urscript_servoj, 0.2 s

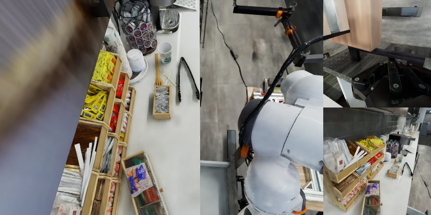R joints 38 41 28 -136 -58 132 116, 150 303 -105, 14 -46 -88, 1 89 -46, 0. Camera 393 352 932, 17 -44 -88, -98 -14 -12
servoj([0.6545, 0.7178, 0.4854, -2.3724, -1.0104, 2.3076, 2.0266])
rq_move(255)

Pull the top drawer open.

servoj([0.6457, 0.7072, 0.5021, -2.3979, -0.9906, 2.3136, 2.0175])
